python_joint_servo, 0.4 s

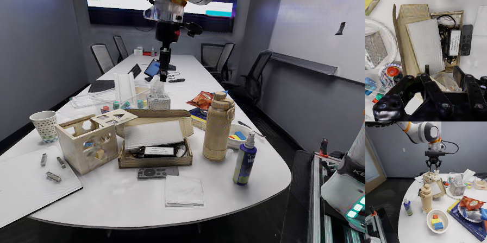R joints 11 8 -5 -111 4 124 -34, 605 72 298, 7 5 -100, -60 80 0, 43. Camera 195 554 443, 50 -74 -45, -82 -57 5
arm.servo_j([0.188, 0.136, -0.089, -1.945, 0.062, 2.171, -0.587])
arm.gripper.move(0.043)

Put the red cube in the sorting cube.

arm.servo_j([0.148, -0.029, -0.122, -2.146, 0.077, 2.215, -0.715])
arm.gripper.move(0.042)
